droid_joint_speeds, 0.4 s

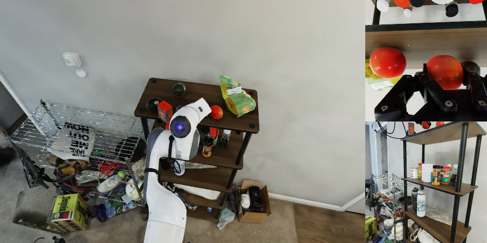R joints 2 -13 0 -93 -2 136 5, 660 27 748, 81 0 -59, 1 100 1, 55. Camera -20 -75 1469, 63 15 -76, 23 -97 0

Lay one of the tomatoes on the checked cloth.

[0.00, -0.01, 0.00, 0.00, -0.01, 0.00, 0.00, 0.38]
